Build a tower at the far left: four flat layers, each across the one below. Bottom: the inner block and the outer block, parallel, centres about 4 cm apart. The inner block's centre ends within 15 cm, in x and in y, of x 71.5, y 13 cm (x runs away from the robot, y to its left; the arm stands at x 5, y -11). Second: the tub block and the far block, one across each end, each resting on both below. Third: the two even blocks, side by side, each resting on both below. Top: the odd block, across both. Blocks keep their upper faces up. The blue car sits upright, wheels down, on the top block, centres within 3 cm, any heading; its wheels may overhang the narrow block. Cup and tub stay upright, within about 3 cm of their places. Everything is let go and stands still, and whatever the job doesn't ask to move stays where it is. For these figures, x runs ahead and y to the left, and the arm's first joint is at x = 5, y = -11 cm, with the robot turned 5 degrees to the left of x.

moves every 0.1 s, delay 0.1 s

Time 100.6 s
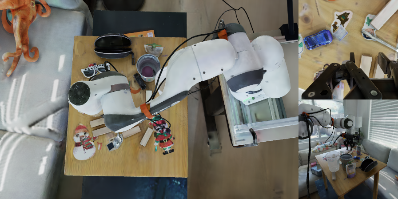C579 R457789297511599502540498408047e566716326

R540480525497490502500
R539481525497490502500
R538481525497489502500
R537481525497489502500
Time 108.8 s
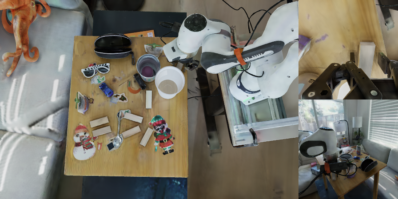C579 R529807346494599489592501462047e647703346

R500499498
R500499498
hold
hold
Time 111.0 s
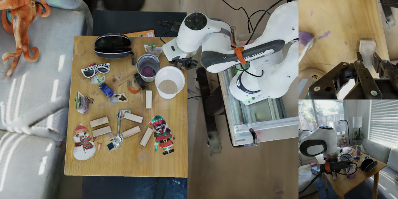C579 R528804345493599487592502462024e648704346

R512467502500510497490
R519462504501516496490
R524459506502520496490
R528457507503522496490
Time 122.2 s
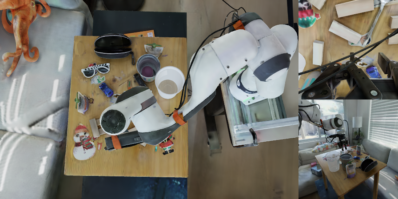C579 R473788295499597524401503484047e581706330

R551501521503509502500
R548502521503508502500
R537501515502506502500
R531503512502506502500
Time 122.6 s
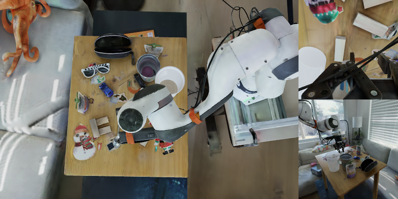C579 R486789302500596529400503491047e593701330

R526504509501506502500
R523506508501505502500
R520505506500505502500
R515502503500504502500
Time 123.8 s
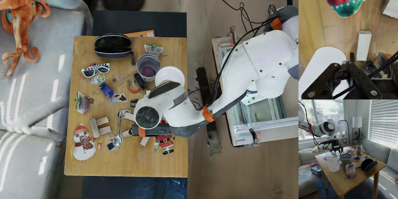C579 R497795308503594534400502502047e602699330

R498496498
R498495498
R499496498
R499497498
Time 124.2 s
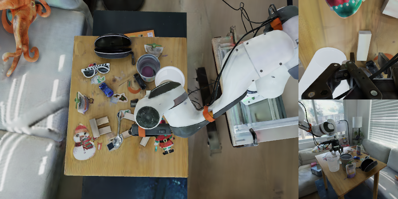C579 R497795308502594534400501503047e602699330

R499498498
hold
hold
hold
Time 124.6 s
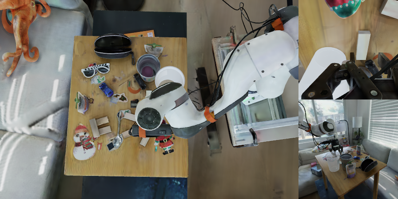C579 R497794307501594534400500503047e603699330

hold
hold
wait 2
R500509499494500500500
R500517499488500500500
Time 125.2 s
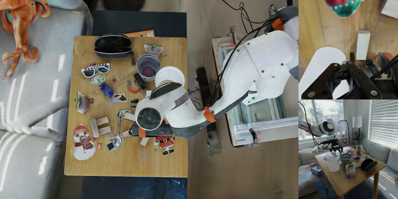C579 R496794308500594534400499503047e603699330

R501522500488500499500
R504522504491500499500
R505519504494499499500
R506517502496499499500
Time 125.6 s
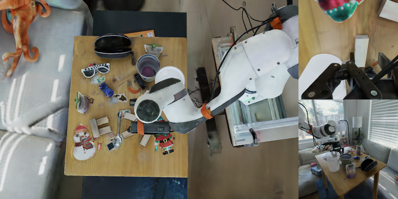C579 R495801309500596527400499504047e603699330

R506514501496499498500
R505512501497499498500
R503510501497499498500
R502509500497499499500
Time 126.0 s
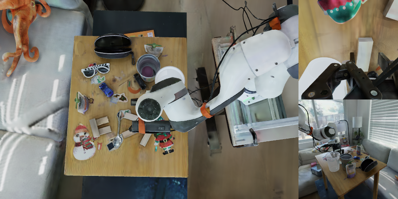C579 R496804309500596527400499504047e603699330

R501507499497499499500
R501505499497499499500
R501504499497499498500
R501503500497499498500
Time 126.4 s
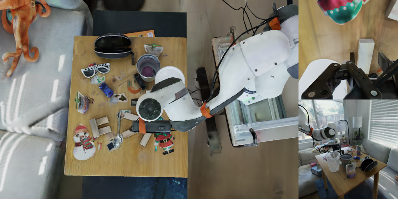C579 R496805309500596527400499503047e602699330

R501503500497499498460
R501503498497499498460
R501503497498499499460
R501502496499499499465
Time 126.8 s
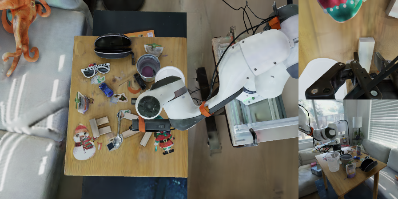C579 R496805310501597525400500503025e602699331

R501501496499500500475
R502501497499500500476
R502501497499500500476
R502501497500500500476
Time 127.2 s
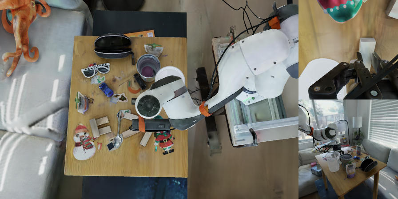C579 R496805310501597524400500503024e602699331

R502501497
R501501498
hold
hold
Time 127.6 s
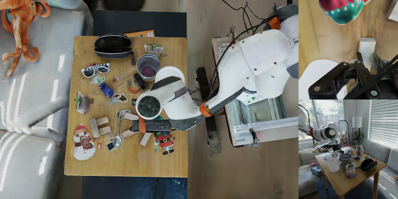C579 R496805309501597524400500502024e602699331

R501497501
R501493501
R501486501
R501479501
R496470499500498500490
R491461497501495499490
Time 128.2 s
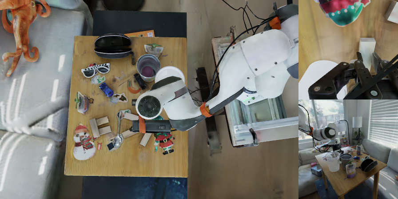C579 R496804308500597523400499503024e603699331

R483459493501494499490
R477459489501493499490
R471465485502494498490
R466471483502494497490
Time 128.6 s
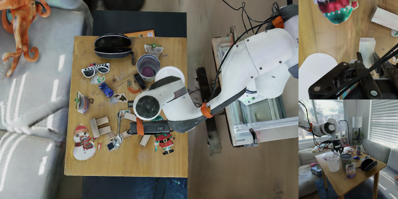C579 R492795305497597522400498497024e602699330

R461477482502494497490
R457481483503494497490
R455484484504495498490
R454486483504495498490
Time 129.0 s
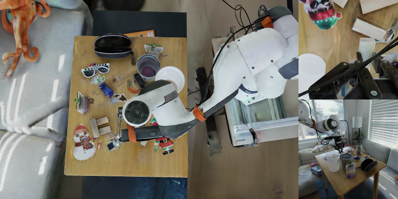C579 R483789298496598520400498491024e594701330

R453490482504495498490
R453493482504495498490
R453498482504494498490
R453501483504494498490
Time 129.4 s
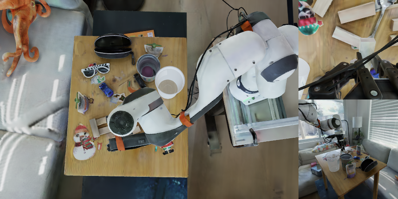C579 R470788290495598521401499484024e580707329

R454506485503494499490
R457508488503494499490
R466506494504495499490
R473507499504495499490
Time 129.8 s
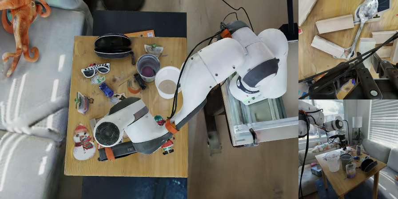C579 R461792283494598520402499478024e570713327

R478507503504495500490
R482506506504495500490
R485501508504496501490
R486500508504497501490
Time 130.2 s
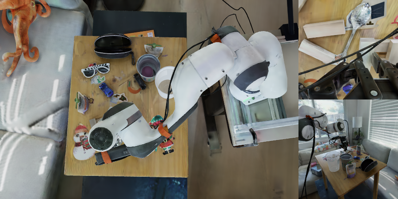C579 R457798281495598520404501472024e565717325

R487500509503499502490
R487500509503499502490
R487499509503500502490
R487500510503500503490
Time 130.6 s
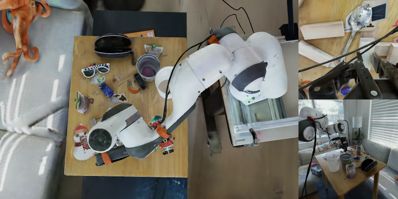C579 R456800281496598521404502471024e563718325

R486501509503500503490
R486499510503500503490
R487498510503500503490
R488497510503500503490
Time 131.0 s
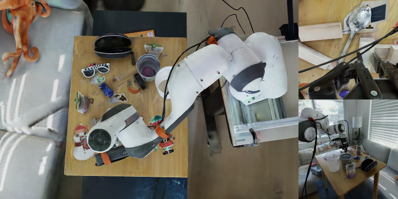C579 R456801280495598520404502471024e563719325

R488497510503500502490
R489497510503500502490
R489497510503500502490
R489497510503500502490
R489497510503500502490
R490497508503500502490
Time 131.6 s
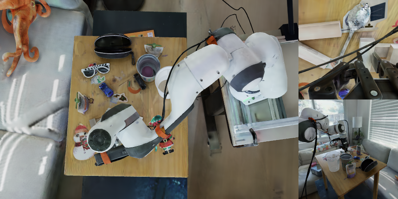C579 R455802282494598522404501471024e562719325

R493497505
R496496502
R499497500
R501497500
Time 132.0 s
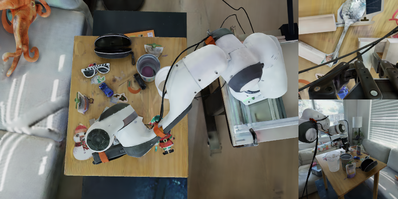C579 R452801283493597523404500471024e562720325

R503498501
R503499502
R503500502
R503500502
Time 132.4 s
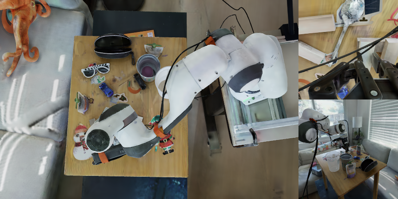C579 R452801283493597523404500471024e562720325

R502500501
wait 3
R500501500
R500504500
R500505500
R500506500
R500506499
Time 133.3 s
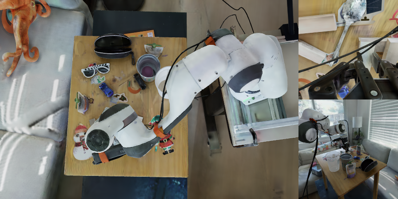C579 R453801283493597523404501471024e561720324

R500505499
R500504499500501500514
R500503499499501500512
R500503499499501500512
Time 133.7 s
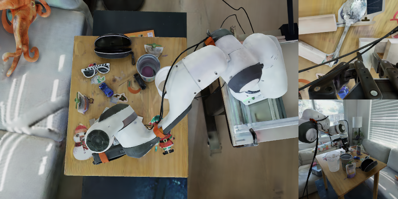C579 R453802283494597524404501471027e561720324

R500502499499501500505
R500498499
R500493499
R500486499
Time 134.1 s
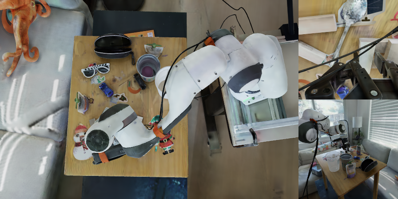C579 R453802283494597524404501471034e561720324

R500479499
R503473500499494498500
R507469501497488496500
R514466503496481494500
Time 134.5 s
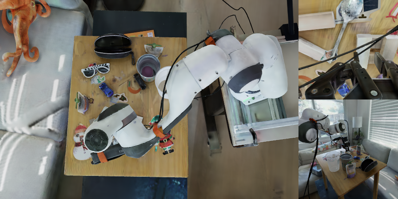C579 R451797283493597524405501468034e562720325

R521466504495477492500
R527468507494475491512
R533472510493475491512
R539480513493474492510
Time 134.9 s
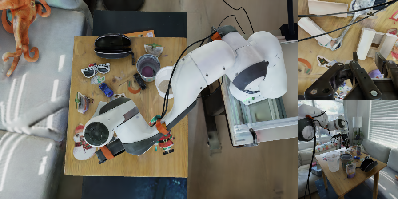C579 R454789284494598519413504450041e565717326

R543486515494474493500
R544493515494474494500
R544499514493473495500
R542507513493473496500
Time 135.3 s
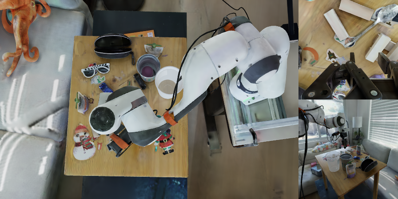C579 R463785288498599513429507430047e573710330

R539512512493475497500
R530511509495481499500
R525512507495483500500
R520512505495485500500
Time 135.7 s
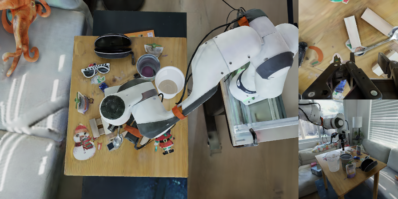C579 R472788291500600507446506416047e581706332

R518512504495486500500
R515510504495487501500
R512506502496491501500
R510505501496492501500
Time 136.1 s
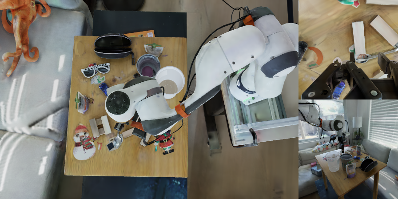C579 R475792292501600504458505409047e585704332

R509505500496492501500
R508506500496491501500
R507507500496491501500
R507505500496492501500
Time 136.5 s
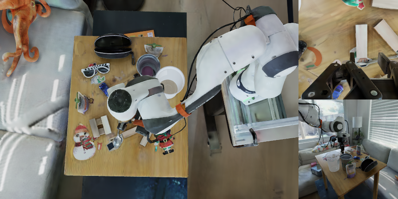C579 R477795292502600503465503406047e586704333

R506502499497495502500
R505499499497497502500
R505497499497497502500
R505497499497498502500
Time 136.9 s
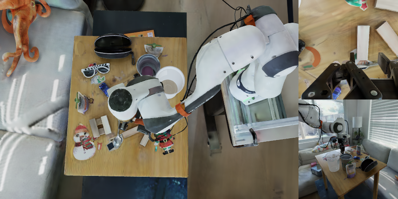C579 R477796292502600502468503405047e586703333

R504497499497498502500
R504497500
R503498500
R502499500
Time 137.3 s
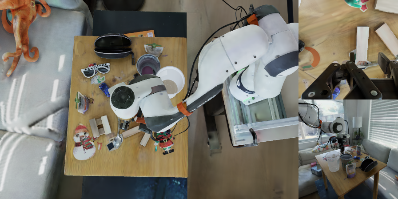C579 R478795292500600500469500405047e588703333

hold
hold
hold
hold
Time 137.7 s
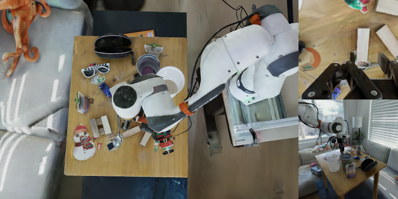C579 R478795292500600500469500405047e589702333

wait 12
R499508500
R500515500
R500520500
R502523501
R503522502
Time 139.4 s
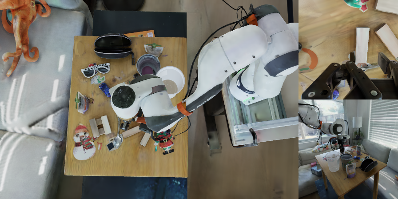C579 R478798292500600499469499405047e587703333

R503520503
R503516504
R503514504
R502511505503500501500
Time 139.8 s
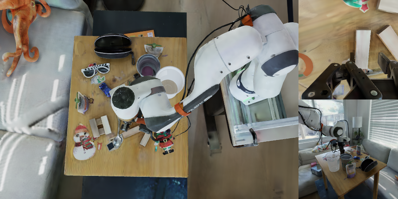C579 R478804291501600497469498405047e585704334

R502509505503500501500
R502506505503500501500
R502505505504500501500
R502504506504500501500
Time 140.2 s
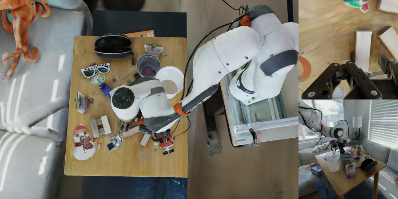C579 R478806291502600497469498405047e584704334

R502503506504500502500
R502503506504500502460
R502503506504500502460
R502502505503501501460
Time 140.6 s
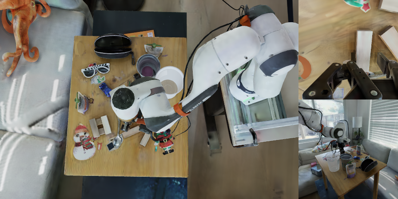C579 R478806291501600498470498405039e584704334

R502500503502501501466
R502499502502501501475
R502499502501501501475
R502499502501501500475
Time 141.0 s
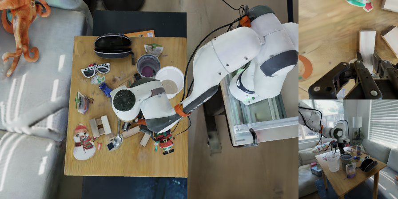C579 R478807292501600500470500405024e585704333

R502500502
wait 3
R501496500
R501492500
R501485500
R501478500
